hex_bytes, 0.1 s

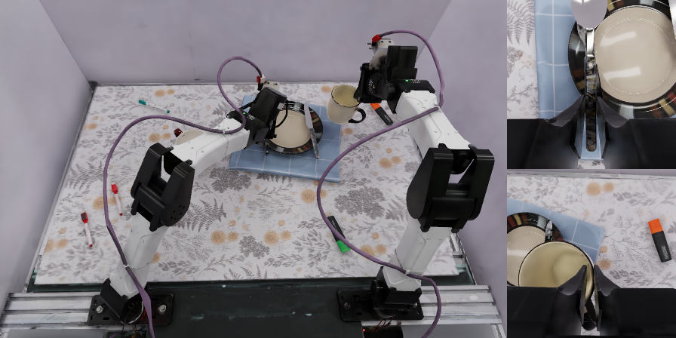R 309 650 647, -14 60 79, 99 7 12, 8. L 38 743 593, 12 65 75, 99 0 -16, 14. Camera 831, 1 86 52, 100 -1 0

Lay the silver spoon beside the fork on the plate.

8028007FC800800800FFF81184480180B80E7EDFFF
